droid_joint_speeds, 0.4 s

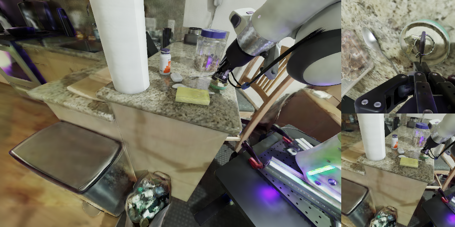R joints -16 -34 55 -165 1 167 -7, 411 188 45, 57 -14 -81, -54 69 -49, 4. Camera 97 570 238, 64 -38 -66, -47 -88 6

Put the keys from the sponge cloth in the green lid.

[0.00, 0.01, 0.04, -0.02, 0.00, 0.02, 0.03, 0.79]
